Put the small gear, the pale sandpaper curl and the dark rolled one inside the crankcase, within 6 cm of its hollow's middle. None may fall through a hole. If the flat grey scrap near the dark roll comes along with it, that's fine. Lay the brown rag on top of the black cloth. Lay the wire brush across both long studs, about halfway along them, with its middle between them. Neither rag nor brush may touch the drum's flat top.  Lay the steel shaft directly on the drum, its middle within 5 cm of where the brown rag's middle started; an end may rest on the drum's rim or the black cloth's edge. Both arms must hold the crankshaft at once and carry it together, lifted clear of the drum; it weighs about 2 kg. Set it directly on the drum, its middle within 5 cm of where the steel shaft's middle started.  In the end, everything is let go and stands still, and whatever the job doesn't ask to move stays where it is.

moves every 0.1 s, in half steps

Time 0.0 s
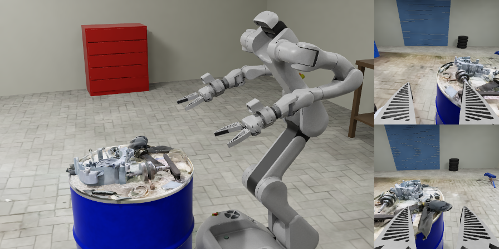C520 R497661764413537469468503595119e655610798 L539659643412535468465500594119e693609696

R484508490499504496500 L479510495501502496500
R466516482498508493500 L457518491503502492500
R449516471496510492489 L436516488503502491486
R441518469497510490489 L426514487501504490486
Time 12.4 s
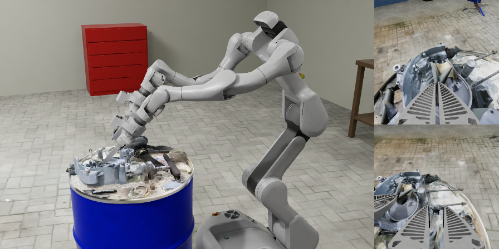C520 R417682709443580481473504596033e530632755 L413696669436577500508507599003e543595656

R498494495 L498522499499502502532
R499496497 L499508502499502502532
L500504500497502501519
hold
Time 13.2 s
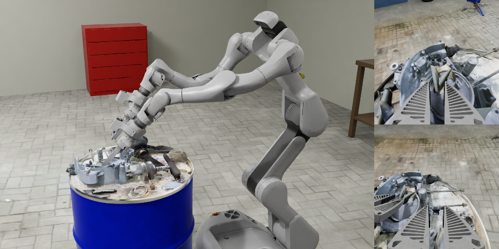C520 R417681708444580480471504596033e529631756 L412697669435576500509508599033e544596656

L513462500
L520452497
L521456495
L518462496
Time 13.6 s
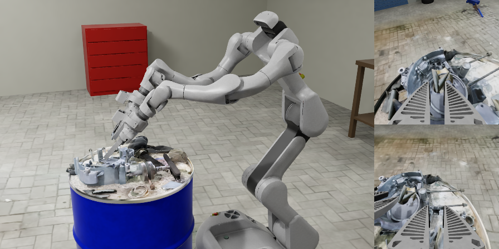C520 R417681708444580480471504596033e529631756 L415688669435576500509508599033e547598647

L514470496
L511478498
L509482499
L508486501
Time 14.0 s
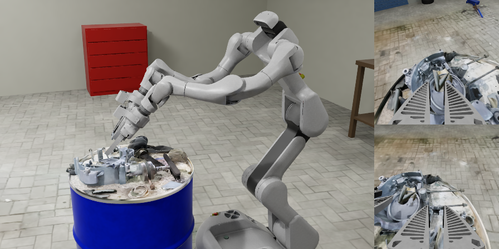C520 R417681708444580480471504596033e529631756 L417684669435576500509508599033e549598644

L508486501
L506488500
L506490500
L506490502
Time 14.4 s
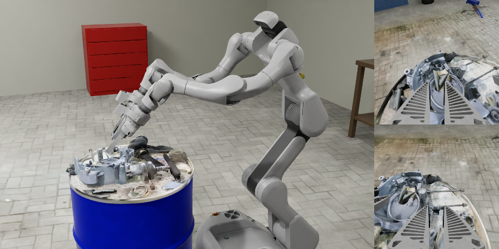C520 R417681708444580480471504596033e529631756 L418681669435576500509508599033e550598643

L506490502
L506492500
L504496499
hold
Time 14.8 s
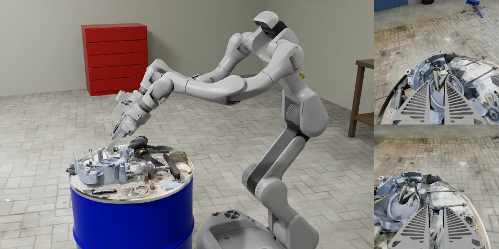C520 R417681708444580480471504596033e529631756 L418680669435576500509508599033e550598641

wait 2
R497500480 L511500481503498499500
R496500458503498499500 L520498461502496501500
R492496438502496501500 L528502438500494500500
R491490429502496501500 L533506431500494500500
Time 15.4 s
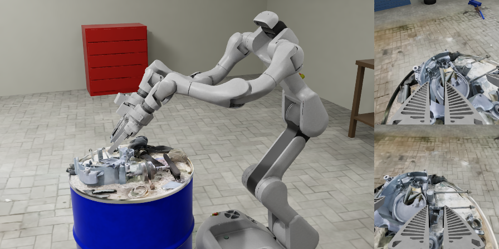C520 R416682700445581480469502595033e528627752 L422679661435576499507507600033e555600636

R490490431 L533504431500494500500
R491492429502498501500 L533504431500494500500
R493500430502496501500 L533504429499492502500
R492502432 L534504427499492502500
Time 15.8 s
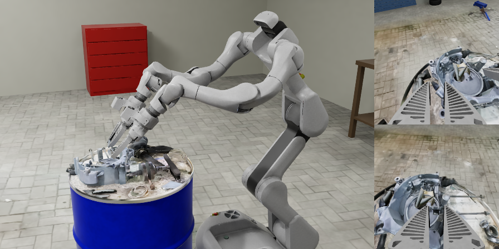C520 R416683687446582481467501594033e526620746 L428679647434575496502508600033e562603628

R491522454 L529518430
R490542473 L523526430500494500500
R492552487502500501500 L516526429499494502500
R492546493 L500544451
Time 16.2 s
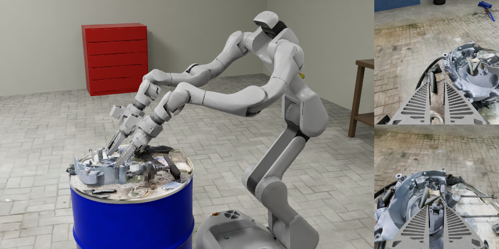C520 R415691681446582481467500594033e526617743 L432684635433574494499507600033e567604624

R491540495 L487560466499496502500
R492536497 L483564477
R496530499 L481554489
R497524497 L479548495
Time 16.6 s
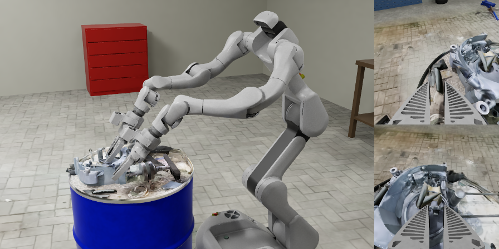C520 R414699681445582481467500594033e526616743 L429696631434574493497507600033e565606627

R499512497497500501514 L481522500
R499502497497500501510 L491504501
R500502500500500500505 L494496498
L496498499
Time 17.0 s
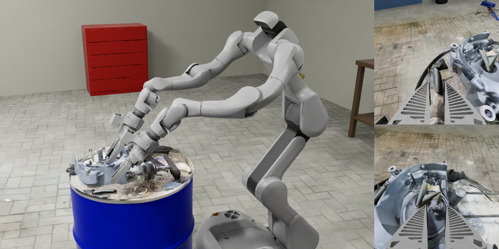C520 R414700681445581481467500594043e526617743 L427698631433574493497507600033e563606629

L497498497
R499498496
R505478498
R510458501
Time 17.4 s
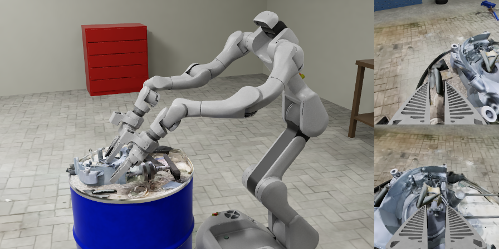C520 R414696681445581481467500594043e526617743 L427698631433574493497507600033e563606629

R518454504
R518460509
R517464506
R516472502
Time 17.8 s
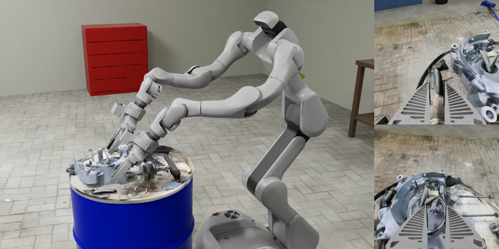C520 R416687682444581481467500595043e527619744 L427698631433574493497507600033e563606629

R513482498e499506508
R513488500e497506508
R501484509
R505486504
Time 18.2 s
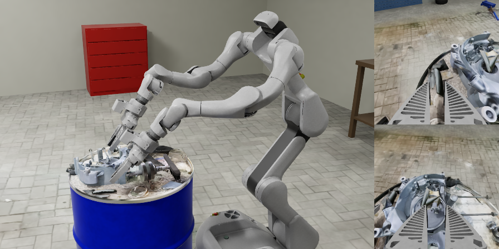C520 R417683682445581481467500594043e527620745 L427698631433574493497507600033e563606629

R508492503
R508494501
R508494501
R509494499
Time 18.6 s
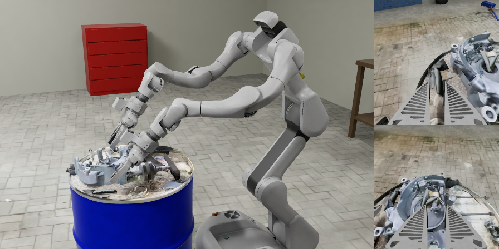C520 R418681683444581481467500594043e527619744 L427698631433574493497507600033e563606629

R509494499
R506498500
R506504500
R504506499
